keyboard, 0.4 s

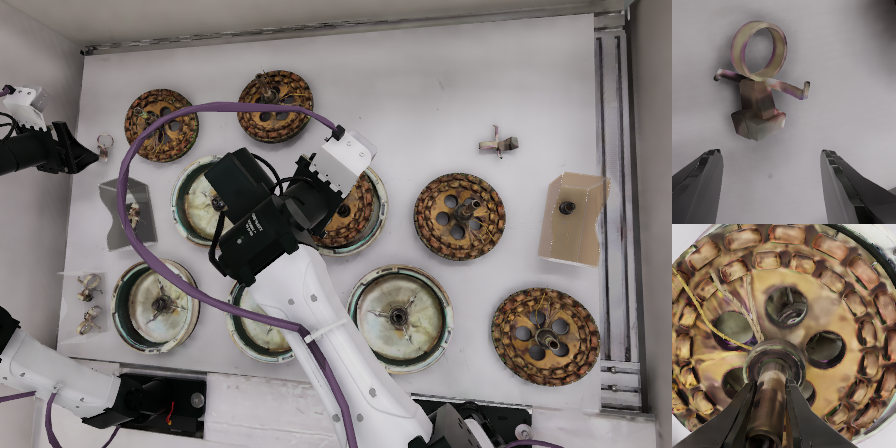R -124 555 95, 26 83 49, 77 12 -63, 14. L -667 628 216, 12 84 52, 98 -1 -21, 45. Camera 698, -19 98 9, 98 19 0

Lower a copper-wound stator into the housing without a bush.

R> s1 x14
